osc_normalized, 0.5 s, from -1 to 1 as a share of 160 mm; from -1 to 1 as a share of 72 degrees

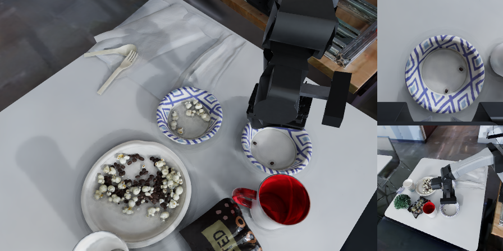R 359 221 85, -10 23 -97, 91 42 0, 28. Camera 648 329 578, -31 -34 -88, -74 67 0

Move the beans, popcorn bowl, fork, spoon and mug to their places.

[0.006, 0.005, -0.004, 0.006, 0.002, 0.009, 0.26]
